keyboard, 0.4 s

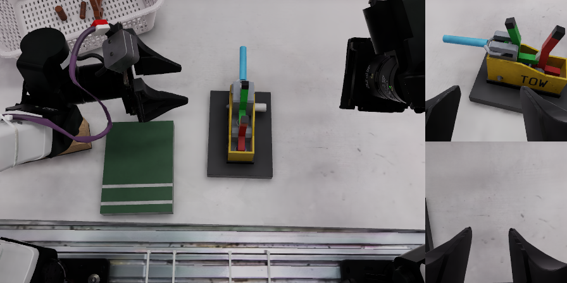R 232 534 283, 5 84 54, 100 -1 -7, 36. L -63 538 312, 97 7 21, 21 0 -98, 60. Camera 690, -1 93 36, 100 1 0

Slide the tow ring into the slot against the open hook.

R> d8 r1 s6 x1 L> x1
